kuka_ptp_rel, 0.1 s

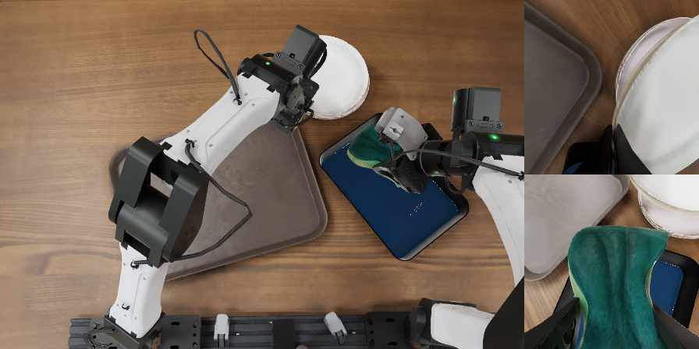R joints -7 83 52 -43 -31 -57, 299 -193 130, 30 49 -82, 82 -57 -4, 51. L joints -34 125 101 -45 1 -87, 420 -38 98, 28 -22 -93, 75 -56 36, 3. Camera 32 24 890, 30 1 -95, -2 -100 -1

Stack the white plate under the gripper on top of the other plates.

R: PTP_REL {A1 -1.22, A2 -0.94, A3 -0.77, A4 -0.23, A5 -0.07, A6 -0.43}
R: GRIP(47.3)
L: PTP_REL {A1 -0.36, A2 1.42, A3 2.47, A4 -1.36, A5 -0.47, A6 -1.25}
L: GRIP(0.0)
